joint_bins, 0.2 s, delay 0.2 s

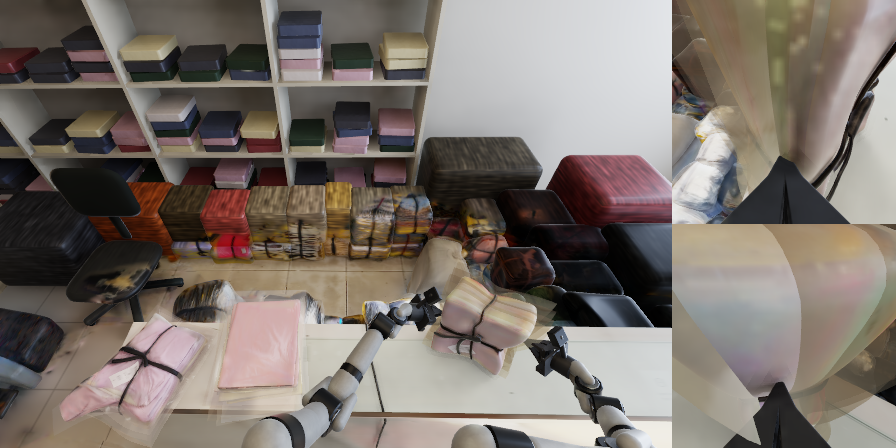R joints -34 80 -63 -65 79 -33 -51, 441 -493 221, 78 49 -40, 54 -84 1, 0. L joints -18 -19 -29 -68 -16 20 -47, 542 -257 206, 20 -90 -39, -97 -22 1, 0. Camera -52 53 1212, 71 3 -71, 3 -100 -2

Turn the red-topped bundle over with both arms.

122 133 127 122 130 132 127 0 127 129 126 119 130 137 128 0
